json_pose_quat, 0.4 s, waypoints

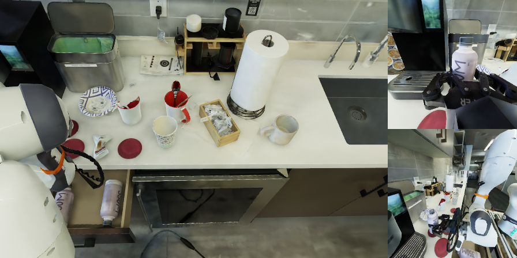R 566 262 297, 100 3 -7, 3 -100 0, 63. Camera 13 -203 1047, 56 -3 -82, 2 -100 5
{"arm": {"position": [0.566, 0.262, 0.297], "rotation": [0.010, -0.732, -0.009, -0.681], "gripper": 0.063}}

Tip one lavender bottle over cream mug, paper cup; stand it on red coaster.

{"arm": {"position": [0.565, 0.262, 0.299], "rotation": [0.010, -0.732, -0.010, -0.682], "gripper": 0.024}}
